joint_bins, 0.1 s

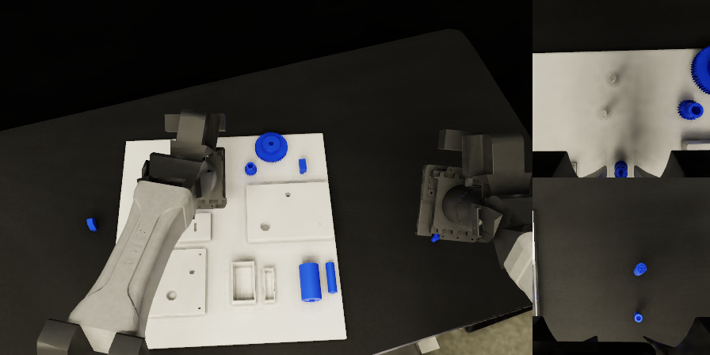R joints -14 82 61 -40 3 8, 303 -329 101, 46 -17 -87, -38 -93 -2, 49. L joints -27 139 121 -46 -6 -11, 483 7 25, 44 -12 -89, -27 -96 0, 29. Camera 146 -5 777, 42 -12 -90, -29 -96 0

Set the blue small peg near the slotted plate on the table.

153 116 117 134 141 144 168 128 128 129 128 128 128 101
